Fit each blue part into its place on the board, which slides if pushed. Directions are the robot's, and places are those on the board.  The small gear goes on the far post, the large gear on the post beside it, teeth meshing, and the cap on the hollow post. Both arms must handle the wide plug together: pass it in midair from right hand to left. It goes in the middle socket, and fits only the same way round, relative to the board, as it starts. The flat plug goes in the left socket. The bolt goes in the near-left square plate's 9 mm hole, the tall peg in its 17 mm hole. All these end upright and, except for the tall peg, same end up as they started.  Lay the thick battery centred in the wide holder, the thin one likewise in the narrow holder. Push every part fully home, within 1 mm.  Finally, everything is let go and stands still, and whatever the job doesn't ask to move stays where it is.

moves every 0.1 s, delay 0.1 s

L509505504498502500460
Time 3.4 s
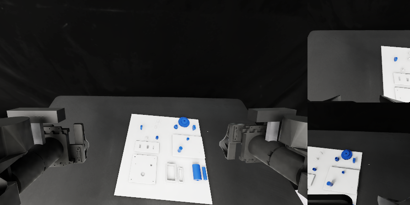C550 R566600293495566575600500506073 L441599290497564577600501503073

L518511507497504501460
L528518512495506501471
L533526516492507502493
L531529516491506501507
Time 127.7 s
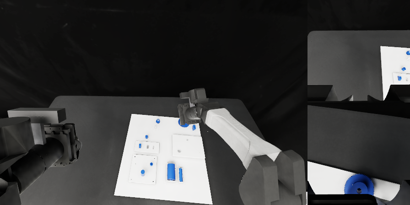C550 R547647341491585553599500517050 L442599290497564577600501503027

R500480501504500501500
R499492500
R499502498
R500506498
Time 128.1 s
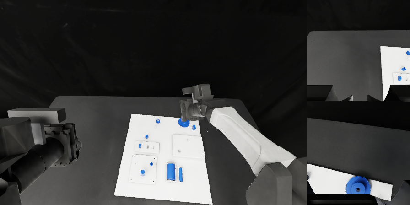C550 R547641342490582557599500516050 L442599290497564577600501503027

R500506498
R499505499
R500504500
R500504500
R500503500
R500503500
R500503500
R500503500
R498510502
R496515504
R495519504
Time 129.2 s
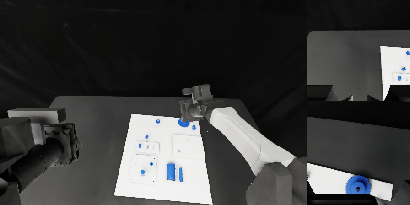C550 R547641342490582557599500516050 L442599290497564577600501503027

R495521503
R496524501497499500500
R496523502497499500500
R496522502
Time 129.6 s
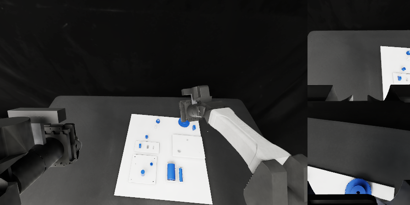C550 R547644343490581557599500516050 L442599290497564577600501503027

R496521503
R497519504
R497517503
R497514502
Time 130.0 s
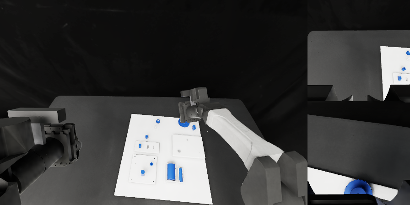C550 R547647344490582556599500516050 L442599290497564577600501503027

R496511502
R496510502
R497510501
R497510501
R497510501
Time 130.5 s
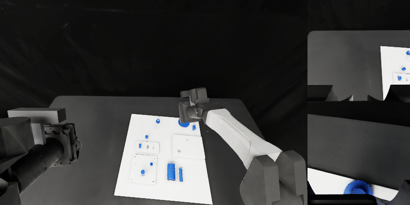C550 R547648344490582557599500516050 L442599290497564577600501503027

R498509501
R498505501
R498500502
R499497502
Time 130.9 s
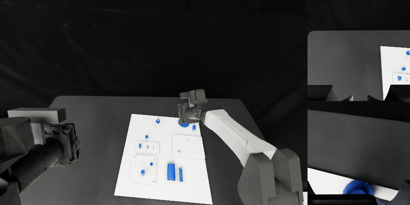C550 R547651344491583555599500516050 L442599290497564577600501503027

R499498502
R499498502
R499498502
R499498502
R499498502
R499498502
R499498502
R499498501
R499498501
R499498500
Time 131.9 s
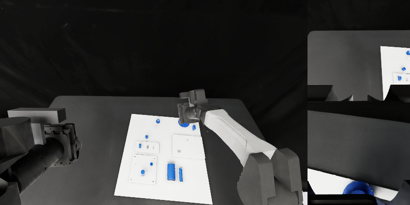C550 R547651344491583555599500516050 L442599290497564577600501503027

R499498500500500500471
R499499500500500500471
R499499500500500500485
R500499499500500500491
